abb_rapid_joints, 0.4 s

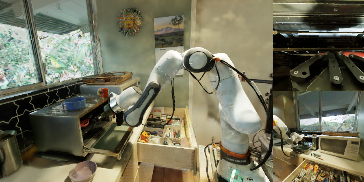R joints 9 21 -2 -122 -3 201 2, 753 104 150, 82 12 -56, -14 99 0, 3. Camera 193 758 508, 37 -90 -22, -93 -37 -5
MoveAbsJ [8.9,21.1,-1.8,-121.9,-2.9,200.6,2.1], vmax, fine, tool0;
g_MoveTo 3.1;

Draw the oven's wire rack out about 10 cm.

MoveAbsJ [9.8,15.3,-2.5,-130.1,-2.5,202.1,1.6], vmax, fine, tool0;
g_MoveTo 0.3;
